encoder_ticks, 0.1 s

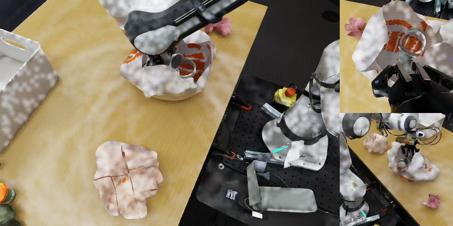R joints 12 3 -2 -126 -15 113 -2, 467 25 100, -22 -28 -93, -35 92 -20, 41. Camera 240 437 658, 20 -40 -89, -89 -46 1
2185,2082,2024,619,1880,3334,2026,41

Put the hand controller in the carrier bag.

2180,2133,2016,618,1848,3387,2047,1
